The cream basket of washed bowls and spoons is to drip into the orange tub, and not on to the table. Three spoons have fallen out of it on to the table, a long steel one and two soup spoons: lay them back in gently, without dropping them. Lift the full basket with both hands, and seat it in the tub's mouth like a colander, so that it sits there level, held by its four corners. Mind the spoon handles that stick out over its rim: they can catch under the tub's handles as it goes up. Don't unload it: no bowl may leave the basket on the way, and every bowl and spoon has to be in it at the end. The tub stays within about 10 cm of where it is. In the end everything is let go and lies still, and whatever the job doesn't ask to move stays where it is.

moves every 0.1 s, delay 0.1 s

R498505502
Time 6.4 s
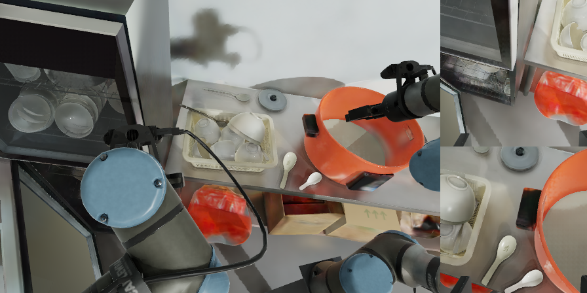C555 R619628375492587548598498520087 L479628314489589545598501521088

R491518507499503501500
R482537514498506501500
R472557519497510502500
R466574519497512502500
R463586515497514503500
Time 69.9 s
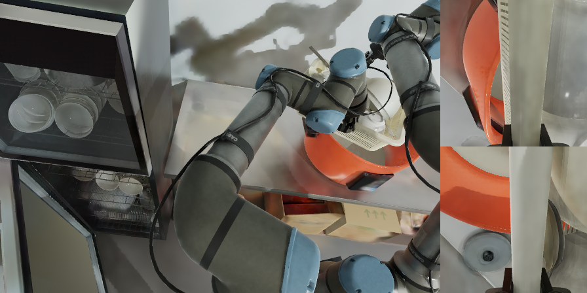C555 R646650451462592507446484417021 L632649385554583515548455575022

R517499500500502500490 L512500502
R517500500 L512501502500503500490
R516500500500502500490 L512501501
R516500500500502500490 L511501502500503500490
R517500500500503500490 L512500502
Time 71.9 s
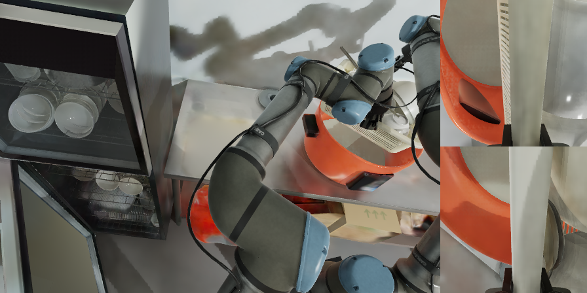C555 R676650450463592512436484425021 L652649387556583508558455568022

R509500500 L507501501500501500490
R512500500 L509500501
R511498499500501500490 L508500500500502500490
R509499500 L507501501
R509499500 L506501501
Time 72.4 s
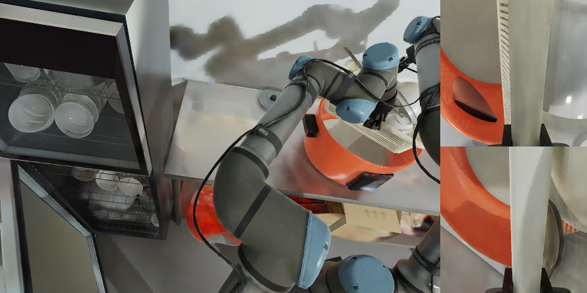C555 R680650450463592513435484426021 L655649388556583507559455567022

R508500500500501500490 L506501501500501500490
R507500500 L505501500
R506500500500502500490 L505501501500501500490
R505500500 L504501500
R505500500 L504501500499501500490
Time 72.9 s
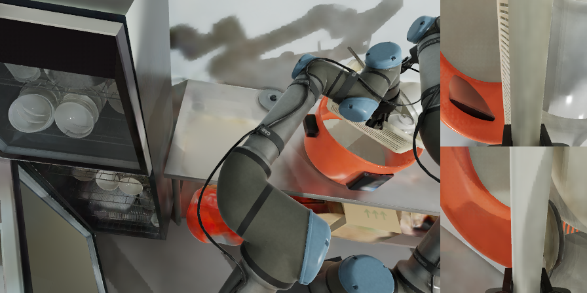C555 R683650450464592513434484427021 L658649388556583506560455566022

R505499499 L504501500
R505499500 L504501500
R504500500 L503501500500501500490
R503500500 L502501501
R504500500 L502501501
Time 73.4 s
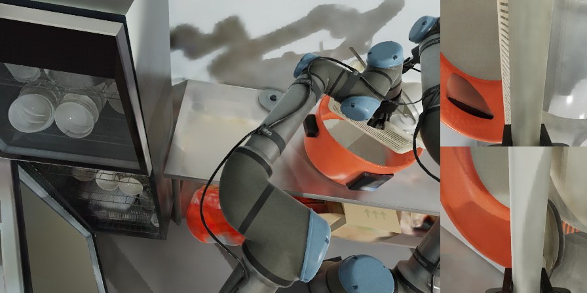C555 R685650450464592513433484427021 L659649388556583505561455566022

R503499500500501500490 L503501501
R503500500 L503501500
R503500500 L503501500
R503500500 L502501500
R504499500 L502501501
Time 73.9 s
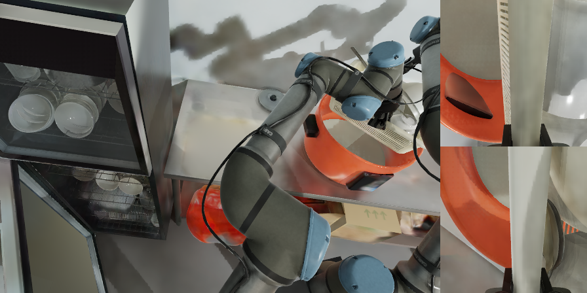C555 R686650450464592514433484428021 L660649388556583505561455565022

R504499500 L502501501500501500490
R504499500 L503501500
R503500500501501500490 L503501500
R503500500 L502501500
hold
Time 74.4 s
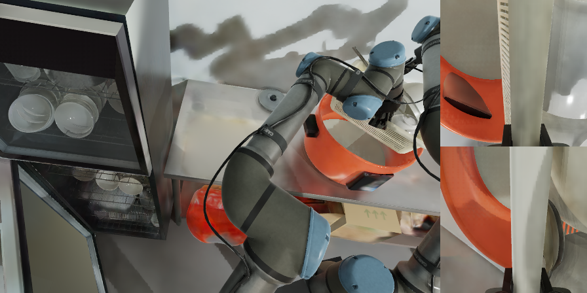C555 R687650450464592514432484428021 L661650388556583504562455565022

R501497500
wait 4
R500505500 L501506499
R500511499 L500512499
R499517499 L500517499
R499516499 L499515499
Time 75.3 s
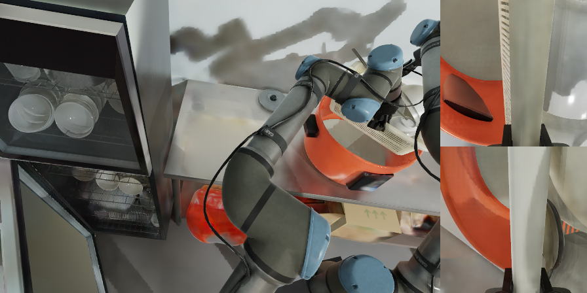C555 R688653450464592515432485428021 L661653388556583504562455565022

R499516499 L499515499
R499510498 L499508499
R499511499 L499509500
R500512500 L500510500
R500517500 L500515500
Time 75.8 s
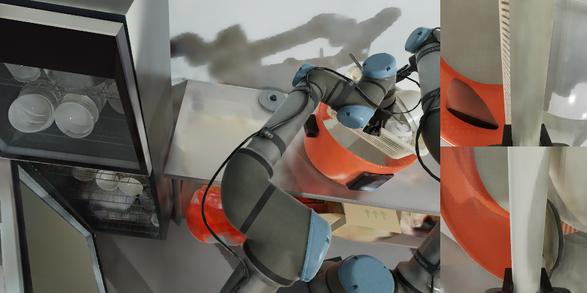C555 R688659450464592515432485428021 L661659388556583504562455565022

R500515500 L499513500
R499515499 L499512500
R499512499 L499509500
R500511500 L499507500
R500509500 L500507501
